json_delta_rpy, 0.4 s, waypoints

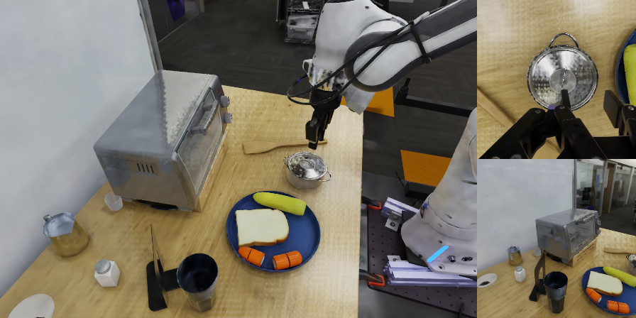R 342 -78 171, -3 1 -100, 29 96 0, 41. Camera 365 550 653, 22 -70 -68, -95 -30 0

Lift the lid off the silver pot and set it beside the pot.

{"arm": {"position": {"x": 5.6, "y": -20.4, "z": -25.9}, "rotation": {"roll": -0.6, "pitch": -1.3, "yaw": -5.5}}}
